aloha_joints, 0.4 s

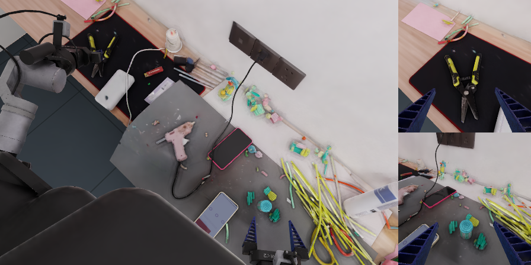R joints -28 -82 102 -130 83 58 38, 261 -190 123, 82 48 -32, 51 -86 0, 95. L joints 8 39 29 -92 33 45 78, 370 630 95, 68 40 -62, 50 -86 0, 103. Camera 158 -19 847, 25 18 -95, 59 -81 0
[0.136, 0.678, 0.500, -1.611, 0.581, 0.780, 1.366, 0.99, -0.481, -1.437, 1.778, -2.277, 1.457, 1.019, 0.655, 0.92]

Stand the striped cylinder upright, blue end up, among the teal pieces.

[0.136, 0.678, 0.500, -1.611, 0.581, 0.780, 1.366, 1.00, -0.411, -1.494, 1.720, -2.340, 1.470, 0.997, 0.640, 1.00]
